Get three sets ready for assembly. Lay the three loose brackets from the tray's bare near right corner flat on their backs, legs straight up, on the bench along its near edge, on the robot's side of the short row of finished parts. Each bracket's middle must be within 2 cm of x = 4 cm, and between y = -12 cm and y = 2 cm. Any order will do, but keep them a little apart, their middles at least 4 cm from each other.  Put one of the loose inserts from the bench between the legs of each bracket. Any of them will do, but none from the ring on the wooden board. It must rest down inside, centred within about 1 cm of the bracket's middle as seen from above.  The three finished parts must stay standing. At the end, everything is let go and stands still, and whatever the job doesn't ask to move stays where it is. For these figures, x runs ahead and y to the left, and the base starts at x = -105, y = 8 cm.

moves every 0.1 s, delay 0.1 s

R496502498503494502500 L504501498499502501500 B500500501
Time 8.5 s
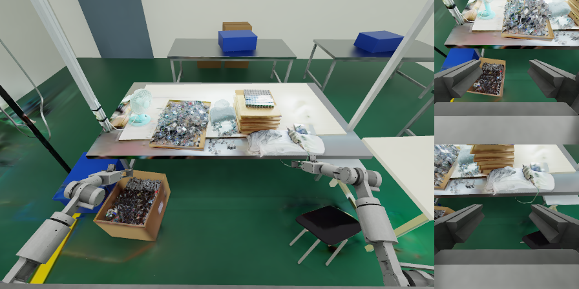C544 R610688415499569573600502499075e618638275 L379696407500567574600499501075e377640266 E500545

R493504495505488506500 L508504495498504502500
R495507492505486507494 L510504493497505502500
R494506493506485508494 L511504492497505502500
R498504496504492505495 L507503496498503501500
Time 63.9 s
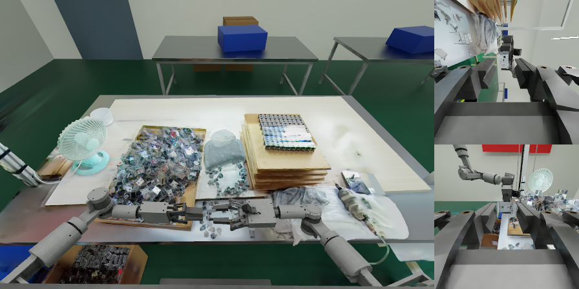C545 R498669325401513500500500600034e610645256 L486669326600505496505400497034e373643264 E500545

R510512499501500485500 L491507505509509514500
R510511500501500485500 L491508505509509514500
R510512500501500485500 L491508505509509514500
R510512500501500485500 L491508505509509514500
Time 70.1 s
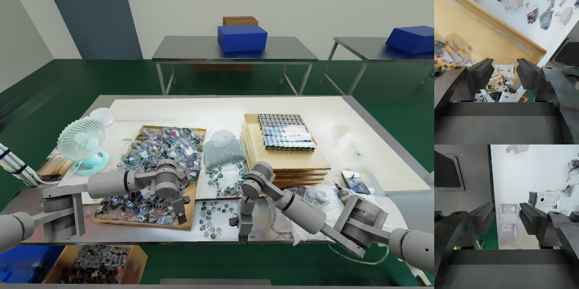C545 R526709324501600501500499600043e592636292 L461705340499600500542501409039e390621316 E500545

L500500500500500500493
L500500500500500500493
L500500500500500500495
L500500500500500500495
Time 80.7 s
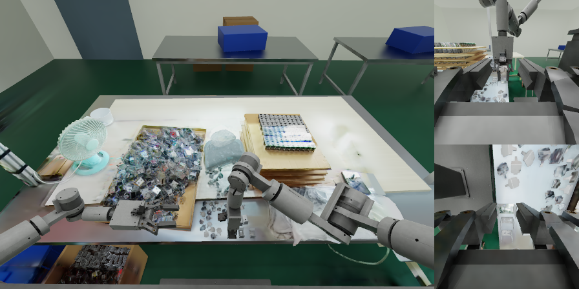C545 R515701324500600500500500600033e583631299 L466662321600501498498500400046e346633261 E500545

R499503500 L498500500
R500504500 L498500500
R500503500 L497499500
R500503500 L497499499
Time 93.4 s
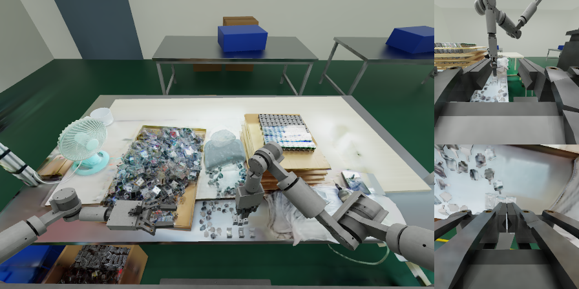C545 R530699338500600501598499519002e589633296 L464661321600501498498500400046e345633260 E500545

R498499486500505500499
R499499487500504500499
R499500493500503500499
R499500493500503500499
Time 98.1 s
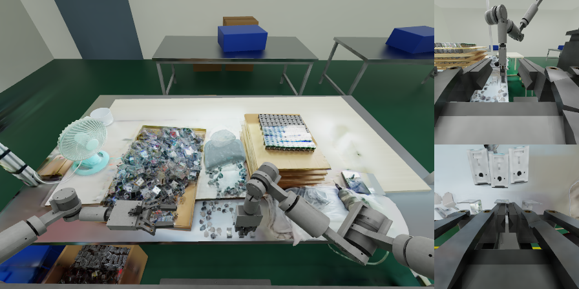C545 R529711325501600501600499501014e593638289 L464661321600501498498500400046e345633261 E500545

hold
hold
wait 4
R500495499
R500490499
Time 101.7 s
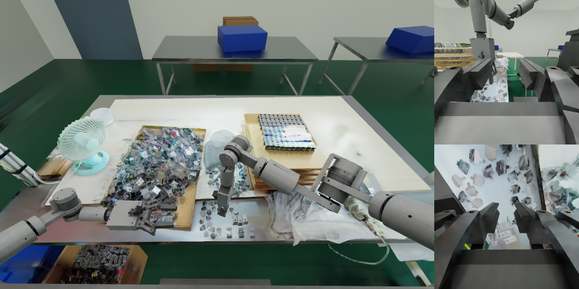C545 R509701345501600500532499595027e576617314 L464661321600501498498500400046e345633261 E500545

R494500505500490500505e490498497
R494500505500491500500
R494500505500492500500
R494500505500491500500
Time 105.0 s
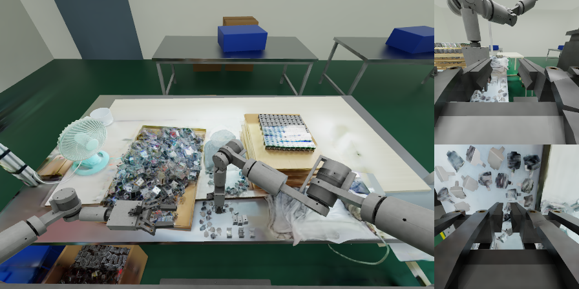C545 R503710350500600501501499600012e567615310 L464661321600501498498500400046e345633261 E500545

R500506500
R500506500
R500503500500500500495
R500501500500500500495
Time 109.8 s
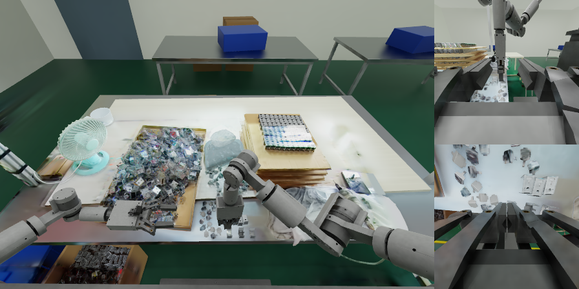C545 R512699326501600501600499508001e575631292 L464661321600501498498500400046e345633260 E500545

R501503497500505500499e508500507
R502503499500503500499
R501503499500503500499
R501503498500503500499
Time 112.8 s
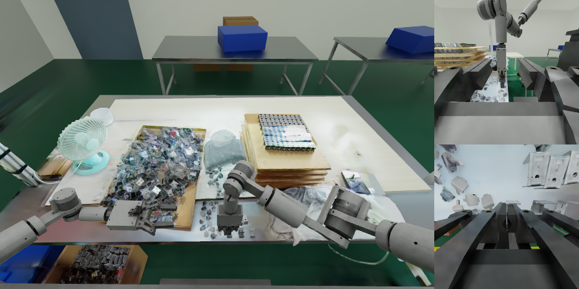C545 R512711325501600500600499500001e581631296 L464661321600501498498500400046e345633261 E500545

R500501500500500500516
R500500499500500500513
hold
hold
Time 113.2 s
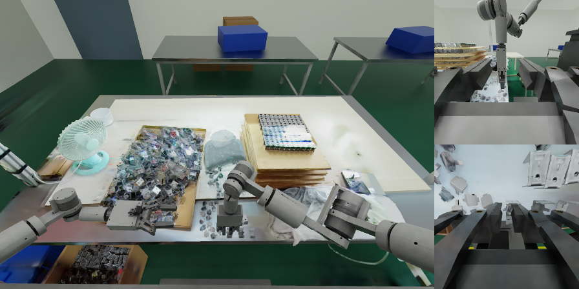C545 R512711325501600500600499500016e581631297 L464661321600501498498500400046e345633261 E500545

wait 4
R500495500
R500490500e503497509
R500488501e503496510
R500487501
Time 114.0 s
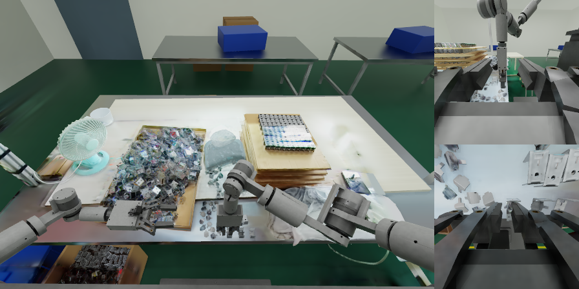C545 R512709325500600500600500500016e581631298 L464661321600501498498500400046e345633261 E500545

R500487500
R500487500
R500489503500496500500
R501492505500492500500
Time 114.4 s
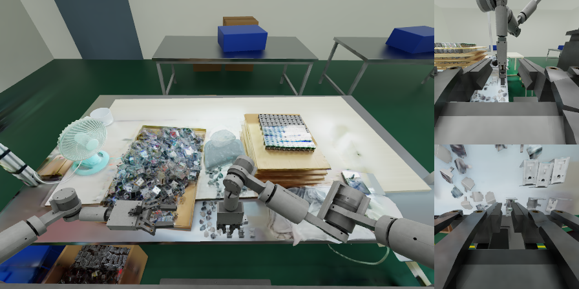C545 R512704325501600501600499501016e581629300 L464661321600501498498500400046e345633261 E500545

R501495508500487500500
R501498510500483500500
R502499511500482500500
R502500511500482500500
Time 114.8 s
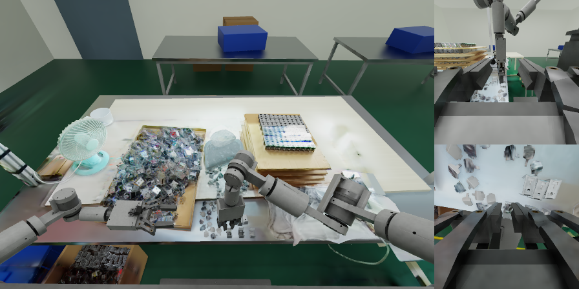C545 R513702328501600500597499526016e582627304 L464661321600501498498500400046e345633261 E500545

R502500511501483500505
R502499511501483500505
R502499511500482500505
R502500512500482500500
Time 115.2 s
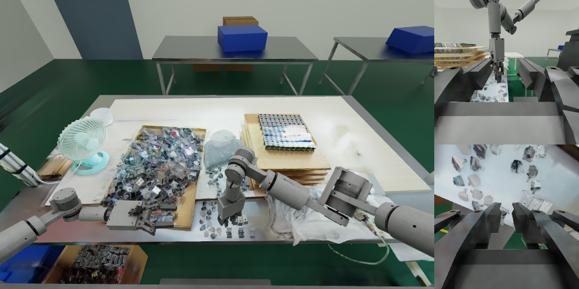C545 R514702332501600501588499548019e583625308 L464661321600501498498500400046e345633261 E500545

R502500512500482500500
R502500511500482500500
R502500511500482500500
R502500511500482500500
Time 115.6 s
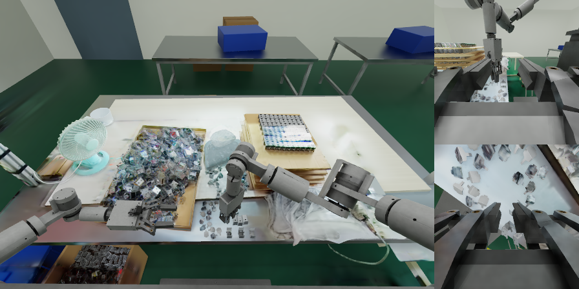C545 R514702337501600501571499570020e585622313 L464661321600501498498500400046e345633261 E500545

R502499512500483500505
R502499511500483500505e499498502
R502500511500482500505e498499500
R502500511500482500500
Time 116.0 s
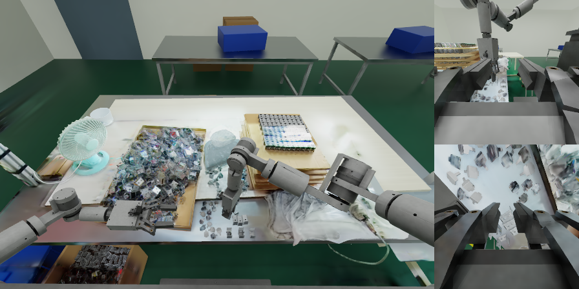C545 R516701342501600501546499589024e585619316 L464661321600501498498500400046e345633261 E500545

R502500511500482500500
R501499512500483500500
R502500511500483500500
R502500511501482500500e498499500
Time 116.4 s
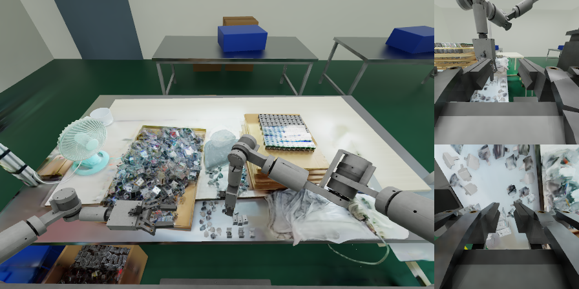C545 R516701346501600500520499598025e585617318 L464661321600501498498500400046e345633261 E500545

R502500511500482500505e497501498
R501499512500483500505
R502499511500483500505
R502499510500483500500
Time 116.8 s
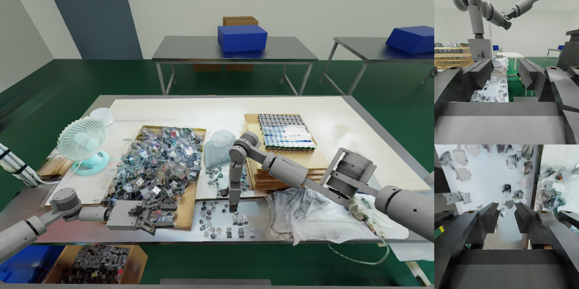C545 R517701351500600500492500600028e585616319 L464661321600501498498500400046e345633261 E500545

R501500506500490500500
R500500506500491500500e496502497
R501500507500488500500e496502496
R502500506500489500500
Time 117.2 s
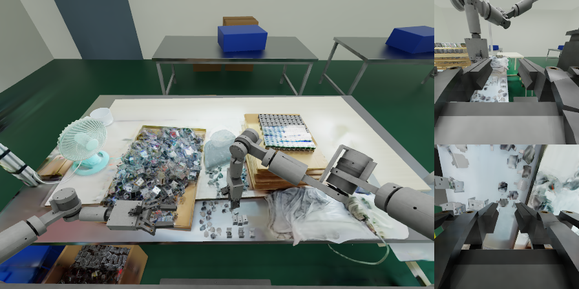C545 R518701354501600501477499597029e584615320 L464661321600501498498500400046e345633261 E500545

R501501506500489500500
R501501506500489500500
R501500506500490500500
R501500504500493500500e496503496
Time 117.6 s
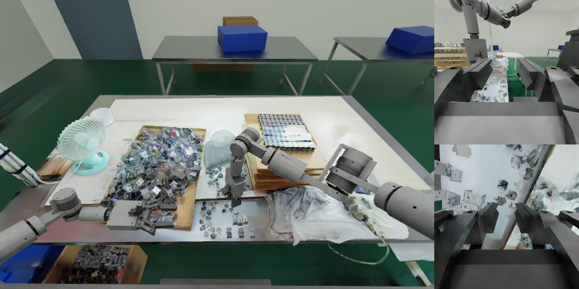C545 R518701356501600500461500592029e584614320 L464661321600501498498500400046e345633261 E500545

R500502503500496500505e495505493
R500504502500498500505
R500504501
R500503501500498500500
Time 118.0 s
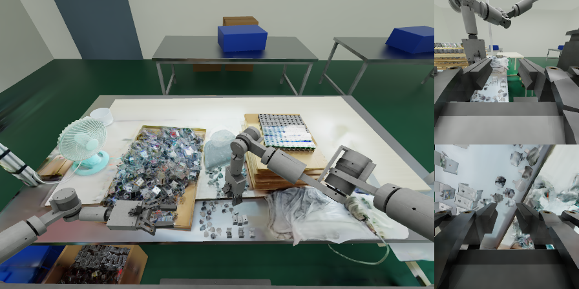C545 R518702358501600501456499590032e583615319 L464661321600501498498500400046e345633261 E500545

R500503502
R500502502500498500500
R500502500e496504494
R500503500e496506493
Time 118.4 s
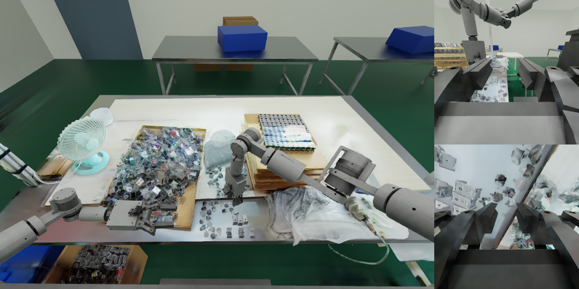C545 R519703358501600501453499588033e582615319 L464661321600501498498500400046e345633261 E500545

R500504500
R499504500
R499503499
R500503500
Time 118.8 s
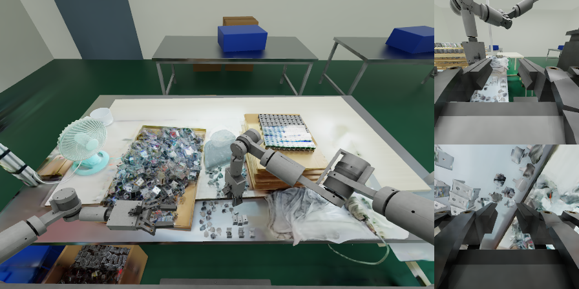C545 R519705358501600501453500588033e581616317 L464661321600501498498500400046e345633261 E500545

R500504500
R500503500
hold
Re497503496
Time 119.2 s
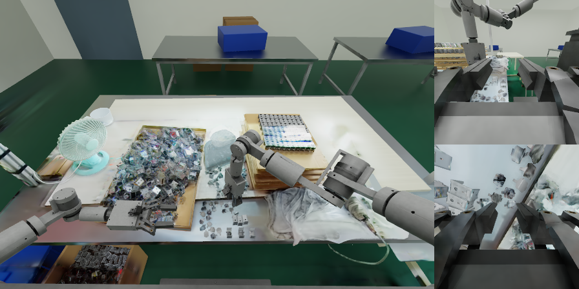C545 R518705358501600501453500588033e581616317 L464661321600501498498500400046e345633261 E500545

Re497503496
hold
hold
hold
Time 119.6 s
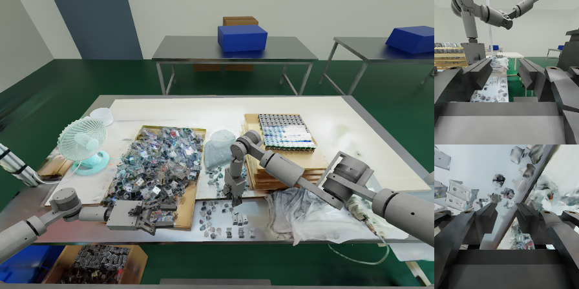C545 R518706359500600501453499588033e581617316 L464661321600501498498500400046e345633261 E500545

hold
hold
hold
hold
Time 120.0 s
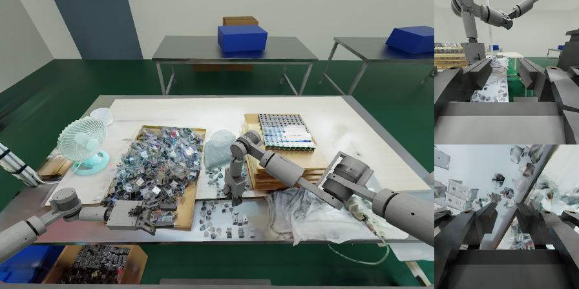C545 R518706359500600501453499588033e580617316 L464661321600501498498500400046e345633261 E500545

R500503500500501500481
R500506500500501500481
R499508499500500500486
R499508499
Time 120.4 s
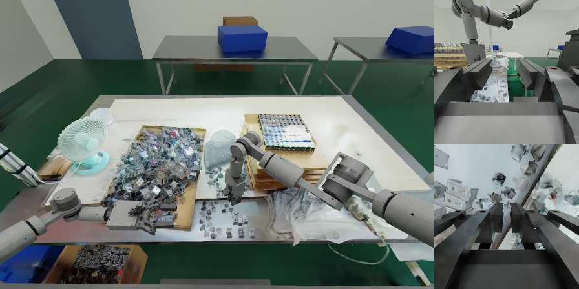C545 R518708358501600501454500589011e580617315 L464661321600501498498500400046e345633261 E500545

R500507500
R500506501
R499505502
R498504503
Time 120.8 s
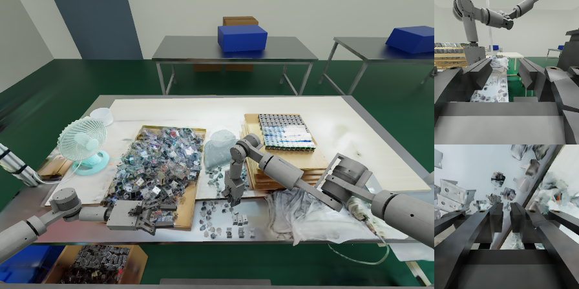C545 R518710358500600500454500589012e579617315 L464661321600501498498500400046e345633261 E500545

R498504504e493500496
R498503504e493500496
R498503503
R498504504
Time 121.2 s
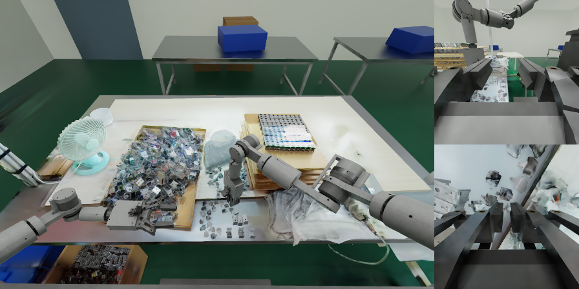C545 R518712360501600500454500589012e577617314 L464661321600501498498500400046e345633261 E500545

R499503502500500500495
R499500501500500500495
hold
hold
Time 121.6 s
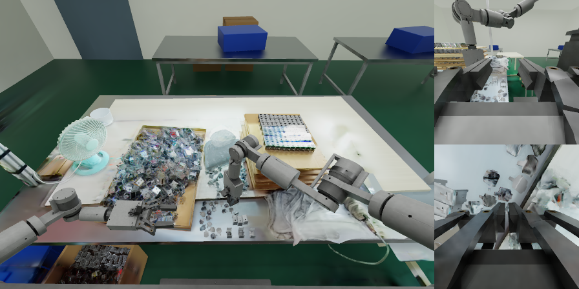C545 R517712360501600500454500589005e576616314 L464661321600501498498500400046e345633261 E500545

hold
hold
R500500500500500500495
R500500500501500500495
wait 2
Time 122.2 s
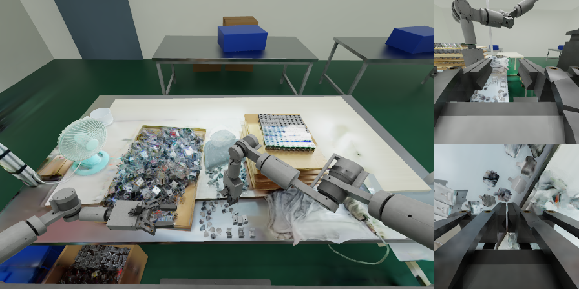C545 R517712361500600501453499588002e576616314 L464661321600501498498500400046e345633261 E500545

hold
hold
R500498500
R500496500
R500493500
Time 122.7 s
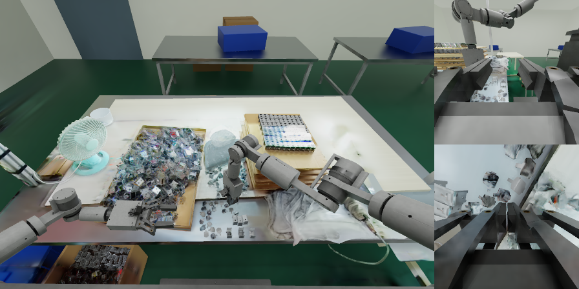C545 R517711361500600501453499588002e576617314 L464661321600501498498500400046e345633261 E500545

R500490500
R500488500
R500487500
R500487500
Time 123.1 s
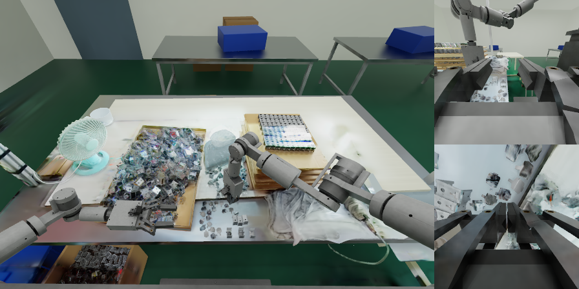C545 R517707360501600501453499588002e577616315 L464661321600501498498500400046e345633261 E500545

R500487499
R502489497500502500498
R503490495500505500498e501505494
R504493493500511500498e501508491
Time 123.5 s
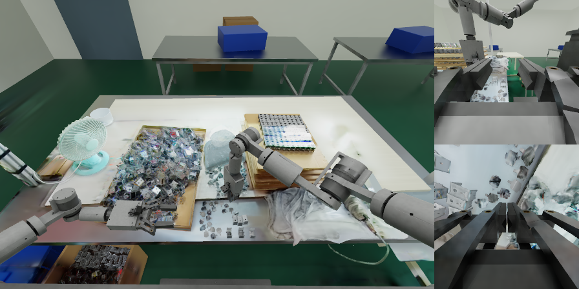C545 R518702360501600502456498590002e578617315 L464661321600501498498500400046e345633261 E500545

R506497491499517500498
R506499490499518500498
R507499489500518500498
R507500488500518500498
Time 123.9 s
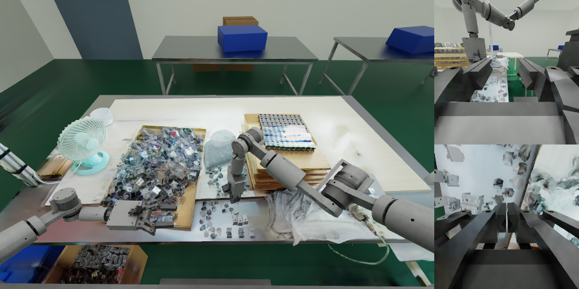C545 R519700356500600501482499598002e580620311 L464661321600501498498500400046e345633261 E500545

R507500488500518500498
R507500488500518500498
R507500488500518500498
R507500488500518500498
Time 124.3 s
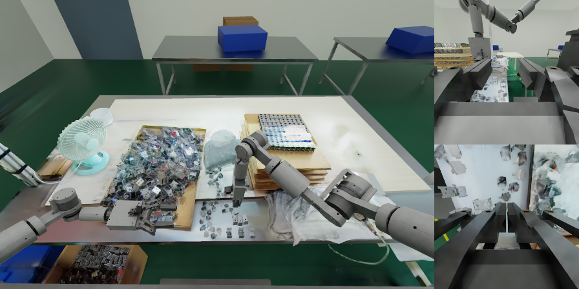C545 R522700351500600501510499600002e582625307 L464661321600501498498500400046e345633261 E500545

R507500488500518500498
R507500488500518500498
R507500488500518500498
R507500487500518500498
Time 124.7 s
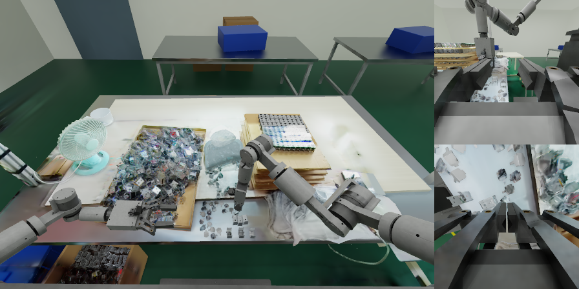C545 R526700346501600501537498593002e583629301 L464661321600501498498500400046e345633261 E500545

R506500487500518500498
R506500488500518500498
R507500488500518500498
R507500488500518500498
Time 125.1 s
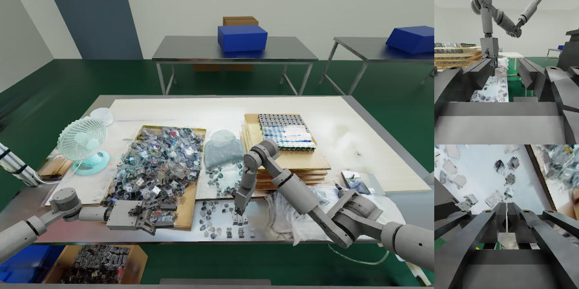C545 R528699342501600502561498579002e584632296 L464661321600501498498500400046e345633261 E500545

R507500488500518500498e506506491
R507500488500518500498e507506492
R507499488500517500498
R507499488500518500498
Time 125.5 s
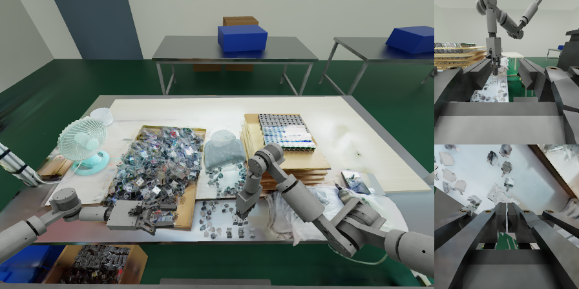C545 R531699337501600501580498560002e585635291 L464661321600501498498500400046e345633260 E500545

R507500488500518500498
R506500488500517500498
R506500489500516500498
R504500493500511500498e505503497
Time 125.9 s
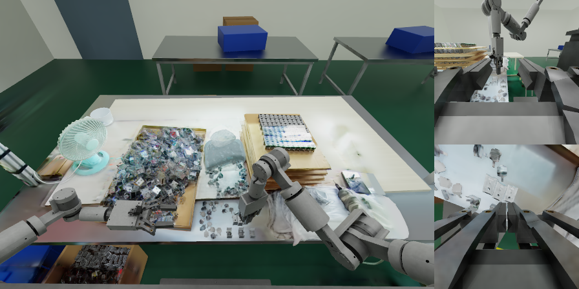C545 R533699332501600502593499537002e586637286 L464661321600501498498500400046e345633260 E500545

R504500493499510500498e507503499
R505500493500511500498
R504499492500511500498
R503500495500506500498
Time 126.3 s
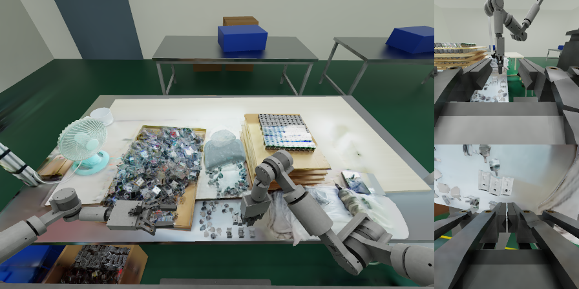C545 R535699330501600501597499524002e587638284 L464661321600501498498500400046e345633260 E500545

R502500496500506500498
R503500495500509500498e506502498
R503500494500509500498e507502499
R504500495500508500498
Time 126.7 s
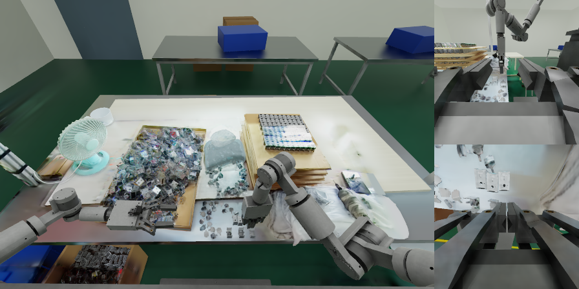C545 R535698328500600501599499512002e587639281 L464661321600501498498500400046e345633260 E500545

R502500497500505500498
R501502498500503500498
R502503498500503500498
R502503497500503500498e507502501
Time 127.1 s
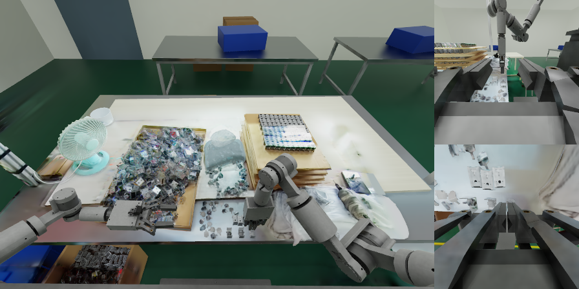C545 R537699326501600500600499504002e589640281 L464661321600501498498500400046e345633260 E500545

R501503498500503500498e508501503
R502503499500503500498
R501502499
R501502499
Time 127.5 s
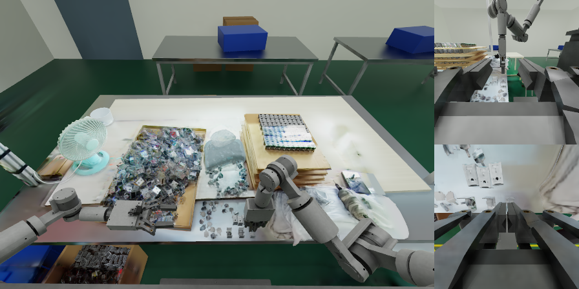C545 R537700325501600500600499500002e590640280 L464661321600501498498500400046e345633260 E500545

R500503499
R500503500
R500503500e507500504
R500503500e508500505
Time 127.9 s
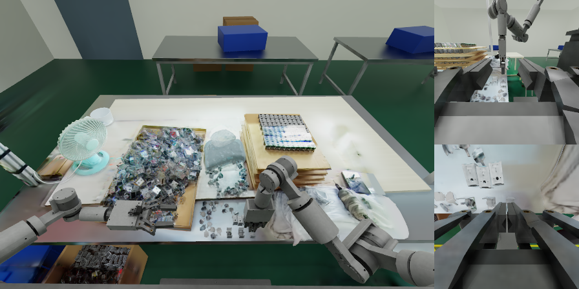C545 R537702324501600500600499500002e590640280 L464661321600501498498500400046e345633260 E500545

R501503500
R500504500
R500503500
hold
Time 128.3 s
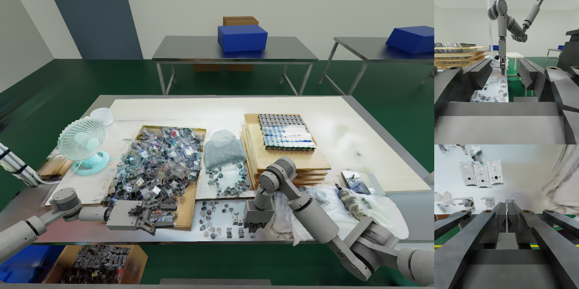C545 R537703325501600500600499500002e592640281 L464661321600501498498500400046e345633260 E500545

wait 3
R500504499500500500506
R500507498
R500508499
R500508500
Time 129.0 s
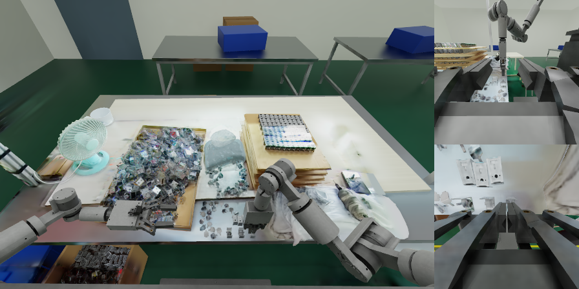C545 R537704324500600500600500500002e592640281 L464661321600501498498500400046e345633260 E500545

R500508500
R501508500
R500509500e507501502
R500509500e507501502
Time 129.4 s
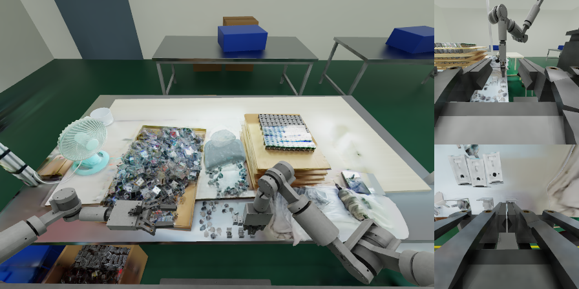C545 R537709324501600500600499500002e593641280 L464661321600501498498500400046e345633260 E500545

R501508499
R500508500
R500505500
hold
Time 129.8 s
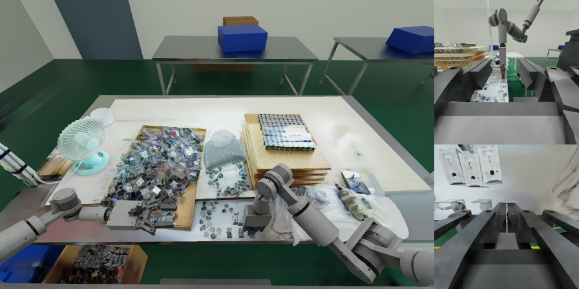C545 R537711325501600500600499500002e594641280 L464661321600501498498500400046e345633260 E500545

R500500500500500500515
R499500500500500500515
R500500500500500500512
hold
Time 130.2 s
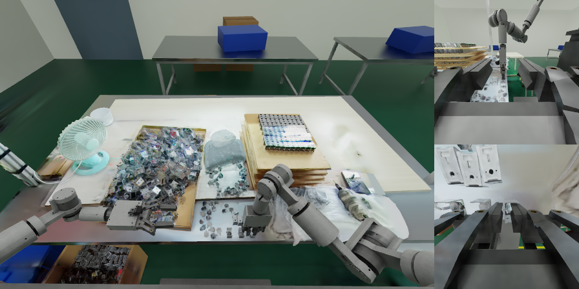C545 R537711325501600500600499500015e594641280 L464661321600501498498500400046e345633260 E500545

hold
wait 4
R500495500
R500490500
R500488500
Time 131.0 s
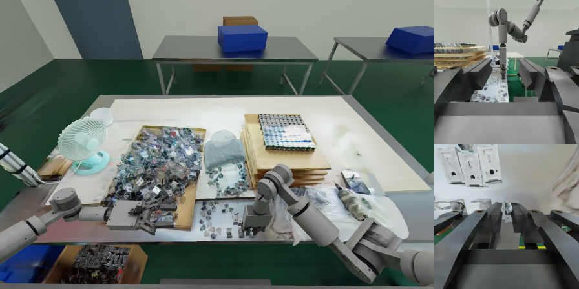C545 R537710324501600500600499500015e594641280 L464661321600501498498500400046e345633260 E500545

R499488500
R499487500
R500487501e503498508
R499488500e503498508
